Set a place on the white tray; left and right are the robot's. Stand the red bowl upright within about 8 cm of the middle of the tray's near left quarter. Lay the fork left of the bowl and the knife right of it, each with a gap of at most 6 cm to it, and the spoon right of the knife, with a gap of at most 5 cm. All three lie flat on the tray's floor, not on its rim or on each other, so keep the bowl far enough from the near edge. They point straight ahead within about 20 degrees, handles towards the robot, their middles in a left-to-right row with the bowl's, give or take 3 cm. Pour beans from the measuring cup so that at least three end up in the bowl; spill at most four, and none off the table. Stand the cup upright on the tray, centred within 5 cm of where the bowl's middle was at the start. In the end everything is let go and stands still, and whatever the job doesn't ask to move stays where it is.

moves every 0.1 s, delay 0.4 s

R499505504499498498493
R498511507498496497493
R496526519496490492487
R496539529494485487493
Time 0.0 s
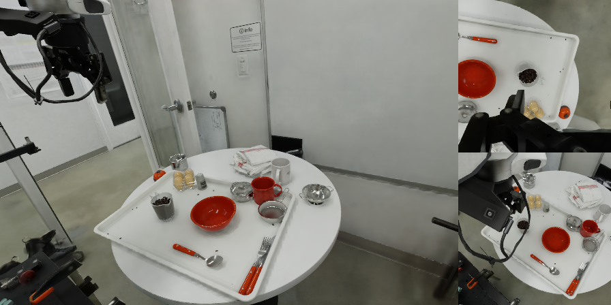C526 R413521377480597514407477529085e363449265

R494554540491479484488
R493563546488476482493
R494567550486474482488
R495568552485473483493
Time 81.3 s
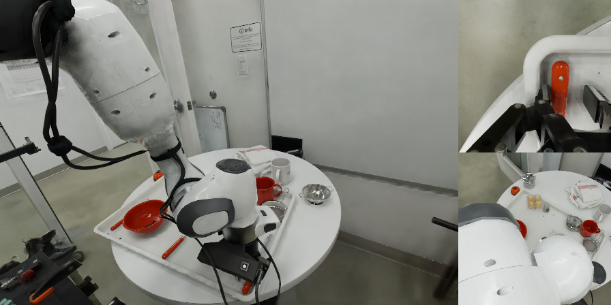C526 R490643346498600497412500547036e434484323

R499500501501500500485
R499500501501501500485
hold
R496495501
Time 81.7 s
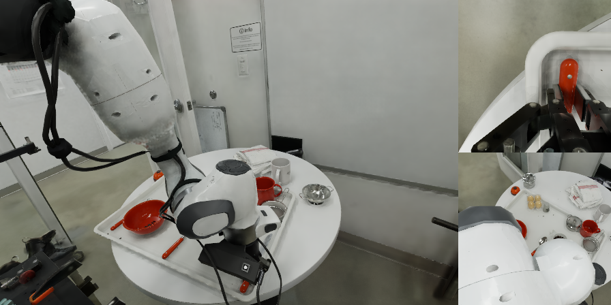C526 R491643346499600499411500546015e435484322

R493489502
R492479503
R490469502
R491465501
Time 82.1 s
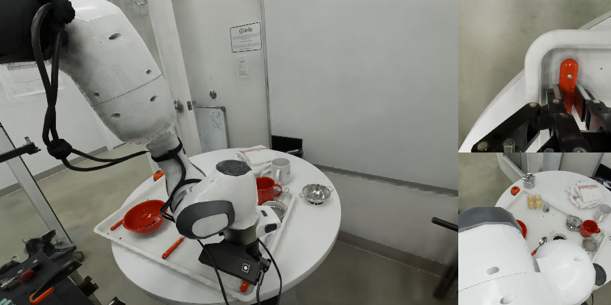C526 R491643347499600500412499547015e435484322

R492465499
R491472497
R490480496498501502490
R490485496498501503490
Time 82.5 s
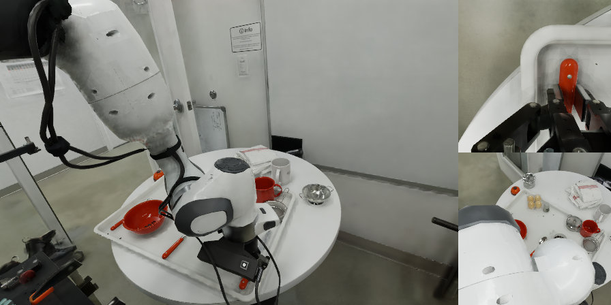C526 R491641348500600501412499547015e434483322

R490488496498501503490
R491489496498501502490
R492489496
R494489497
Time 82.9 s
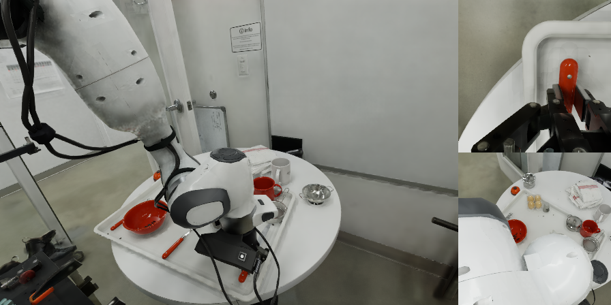C526 R491636349501600502411500546015e431479321

R496491497
R498494497
R500498498
R500501498
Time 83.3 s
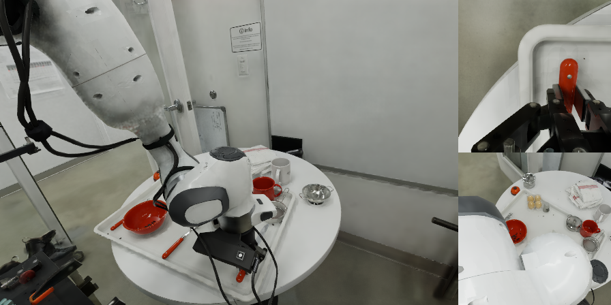C526 R489635349499600501411499546015e431477320

R501503499
R502503500
R502503501
R502503501
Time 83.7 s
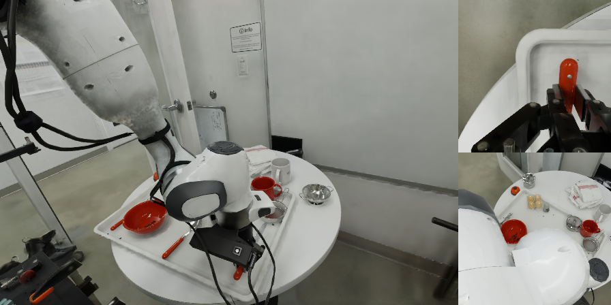C526 R488632348499600500412499547015e429475320

R502503501
R502503501
R502503501
R502503501
R502495501
R502487501
R497466503
R491446504
R473444509
R455450512
R431466517
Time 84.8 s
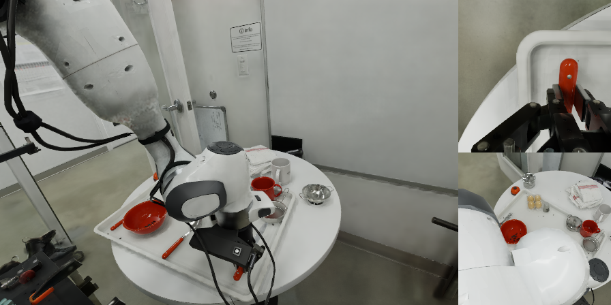C526 R489632348499600500412499547015e428474320

R415480520499501501490
R408488525
R408491529
R412491533500501498490
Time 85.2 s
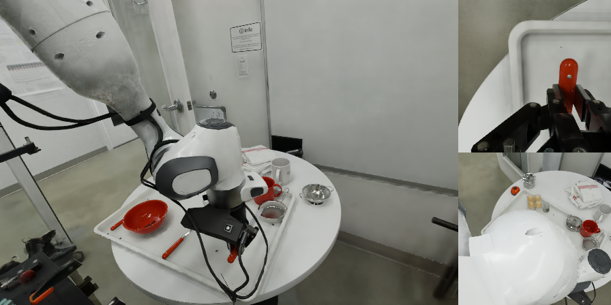C526 R484620353499600501412499548015e420467319

R416490537
R421490540501502498490
R426490542502502498490
R440501536
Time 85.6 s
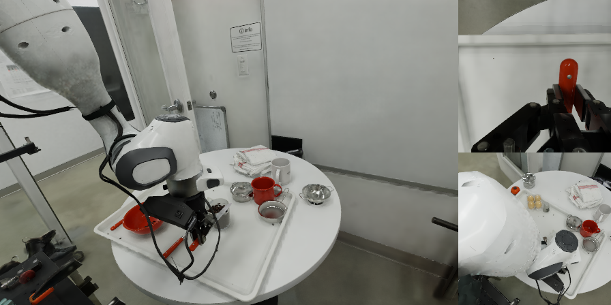C526 R458619362497600499413498549015e408460323

R452512529
R471535520
R484557515
R495563510
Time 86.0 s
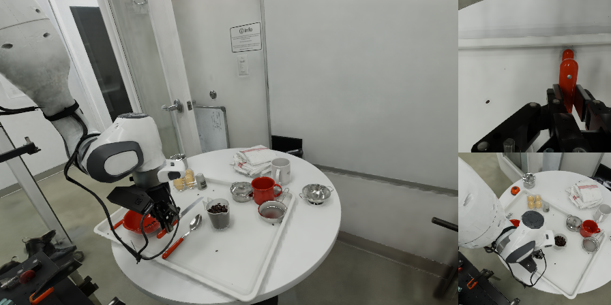C526 R433618376497600498414499550015e399458328

R501563510
R502550510
R501537510
R500525508
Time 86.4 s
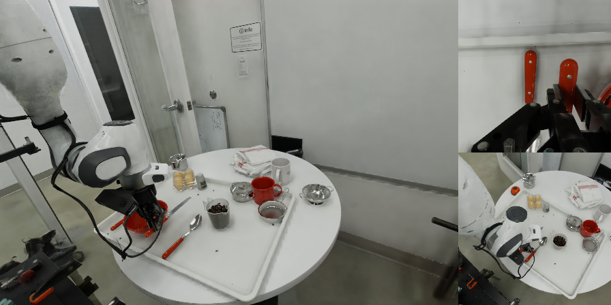C526 R422625381499600499414499551015e397462335

R499518507
R499511506
R498507505
R497502504502501500514
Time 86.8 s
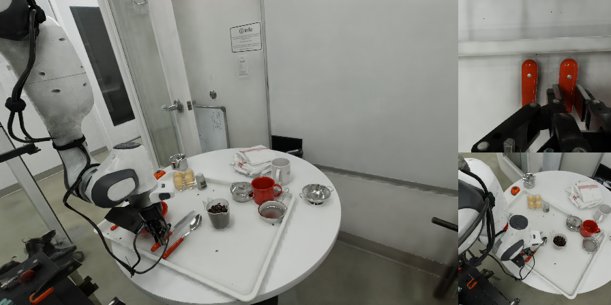C526 R423640382499600498414500550015e402473346

R496499502502501500511
R496499502502500500511
R496499502
R496499502
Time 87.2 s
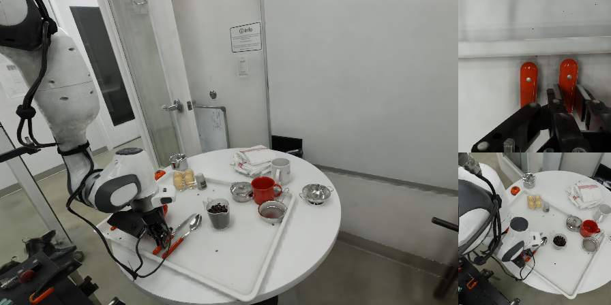C526 R423643382499600498414500550015e403477348

R496499502
R496499502
R496499501
R498499500
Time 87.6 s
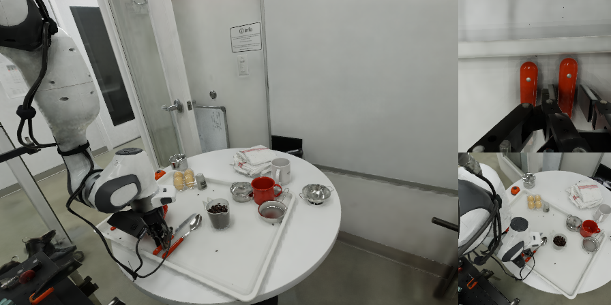C526 R423643382499600498414500551026e403477348

hold
hold
hold
hold
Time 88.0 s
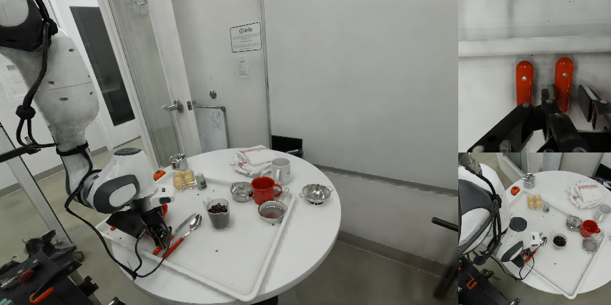C526 R422643383500600499413500550026e403477348

hold
hold
hold
R500493500
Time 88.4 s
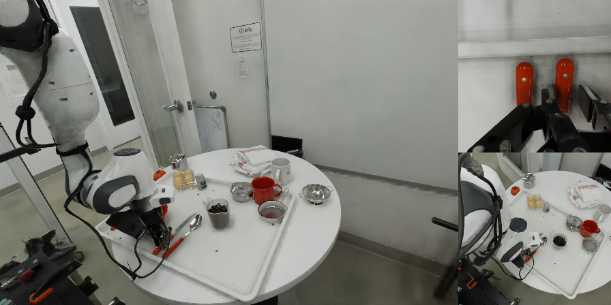C526 R422643382499600500414500551026e403477348

R500487500
R500469500
R499452499
R496431499499500501540
R493415499498500501540
R482408507498500501540
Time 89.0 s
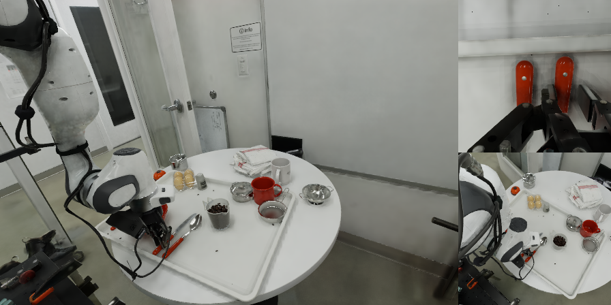C526 R422642383499600500414499551026e403475347

R471407514498500500540
R461419522498500500538
R457433525498500500529
R466454518498500500519
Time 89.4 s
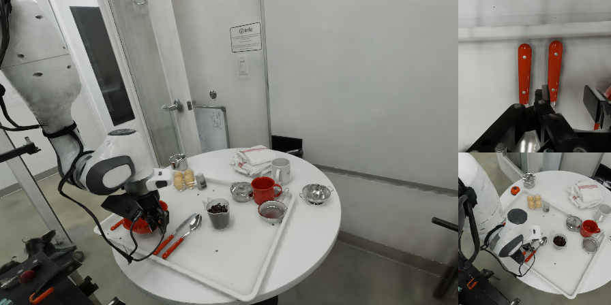C526 R422626386499600501414499551043e397464338

R477471512497501499510
R489485505497501499500
R497494501497501499500
R501497499497500499500
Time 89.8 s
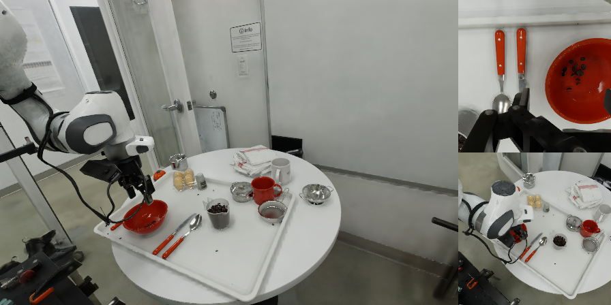C526 R411603394498600502414498550080e385452323

R502498499497500499500
R502498499497500500500
R501498499497500500500
R502497500
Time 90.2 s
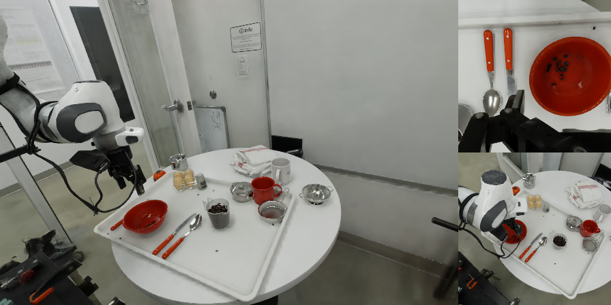C526 R407598397499600502414498551085e382450319

R502498501
R501499501
R500500500
hold
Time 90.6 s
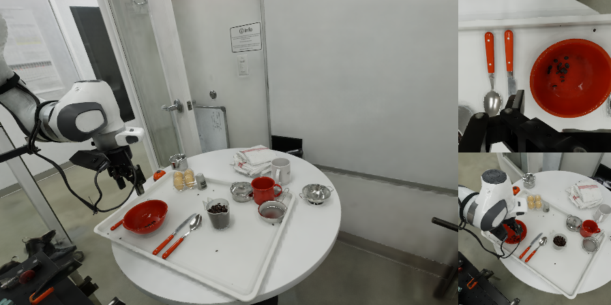C526 R407598396498600501414498551085e382450319

hold
hold
hold
hold
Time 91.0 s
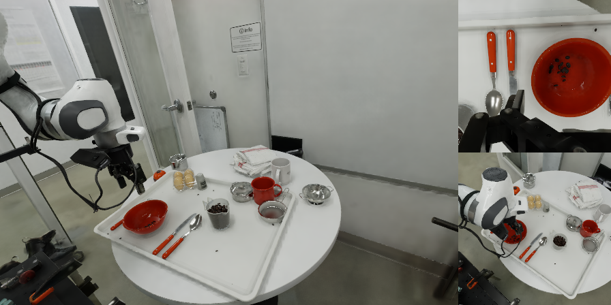C526 R407597397499600500414499551085e382450319

hold
hold
hold
hold
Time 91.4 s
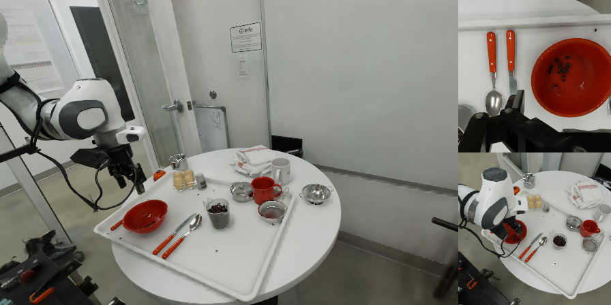C526 R407597397499600500414499551085e382450319

hold
hold
hold
hold
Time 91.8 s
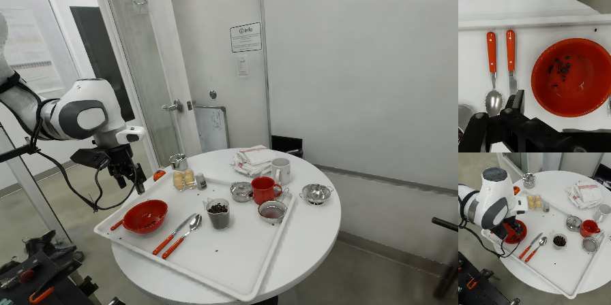C526 R407597397499600500414499551085e382450319

done
